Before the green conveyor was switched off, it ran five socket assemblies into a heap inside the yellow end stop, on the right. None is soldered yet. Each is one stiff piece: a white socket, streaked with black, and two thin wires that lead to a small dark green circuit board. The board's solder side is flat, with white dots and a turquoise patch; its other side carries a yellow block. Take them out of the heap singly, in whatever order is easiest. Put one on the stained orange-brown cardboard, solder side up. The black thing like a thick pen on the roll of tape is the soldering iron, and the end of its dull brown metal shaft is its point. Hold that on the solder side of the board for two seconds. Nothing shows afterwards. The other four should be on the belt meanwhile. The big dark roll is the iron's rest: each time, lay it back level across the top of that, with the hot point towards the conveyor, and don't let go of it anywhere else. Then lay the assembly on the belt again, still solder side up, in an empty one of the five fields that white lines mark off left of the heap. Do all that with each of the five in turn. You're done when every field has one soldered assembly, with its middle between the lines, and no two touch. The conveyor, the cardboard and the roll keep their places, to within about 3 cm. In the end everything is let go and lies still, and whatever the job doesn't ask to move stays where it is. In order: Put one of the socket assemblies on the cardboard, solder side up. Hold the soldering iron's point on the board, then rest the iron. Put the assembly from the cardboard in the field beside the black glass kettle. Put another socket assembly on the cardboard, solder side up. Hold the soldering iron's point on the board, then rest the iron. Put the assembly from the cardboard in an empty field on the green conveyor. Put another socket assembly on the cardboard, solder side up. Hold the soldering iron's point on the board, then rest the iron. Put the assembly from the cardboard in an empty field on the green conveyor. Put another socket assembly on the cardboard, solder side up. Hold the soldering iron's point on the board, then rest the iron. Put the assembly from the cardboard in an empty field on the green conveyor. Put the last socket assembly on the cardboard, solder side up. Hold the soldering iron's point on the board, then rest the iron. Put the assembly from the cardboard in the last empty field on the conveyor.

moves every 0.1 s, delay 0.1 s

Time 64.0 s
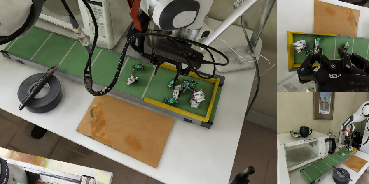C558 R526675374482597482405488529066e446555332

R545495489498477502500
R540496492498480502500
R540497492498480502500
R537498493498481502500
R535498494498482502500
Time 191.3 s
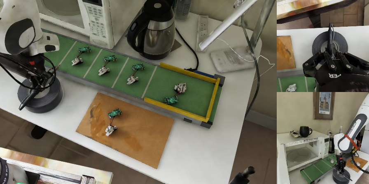C558 R409692374489597477411500546037e409534320

R500500500500500500506
hold
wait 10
R507486498
R514472498
R526470491501501500524
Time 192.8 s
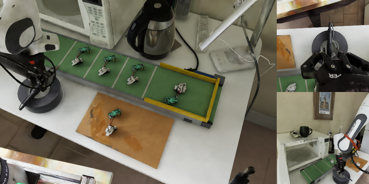C558 R410691374489597477412500547043e409534319

R536470485502501500524
R542476478502501501521
R544484473502501501512
R543490471502501501500
R542494471503501501500
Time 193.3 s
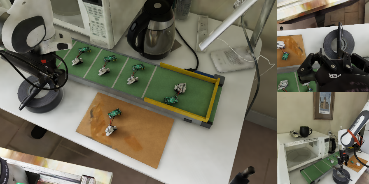C558 R425685369488597480414499550067e409531310

R529495479
R530496481503500500500
R533497482504500500500
R539498480504500500500
R531497484504500500500
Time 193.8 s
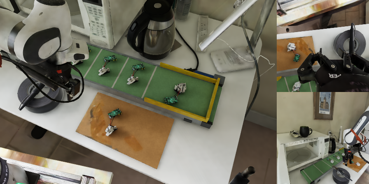C558 R437685361486597482415498553066e411530307

R532498483504500499500
R534498483504500499500
R539498480504501499500
R530498484504500500500
R532498483504500500500
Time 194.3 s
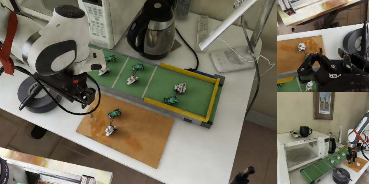C558 R450685354486598485417496555066e414530305

R534499483504500500500
R540500480504501499500
R532500485503500499500
R534501485503500500500
R534502486503500500500
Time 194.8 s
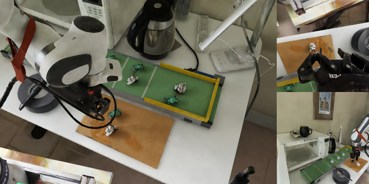C558 R461685347486598489418495557066e417530303

R536503487503500500500
R535504488
R526504493
R522503495502500500500
R519503497
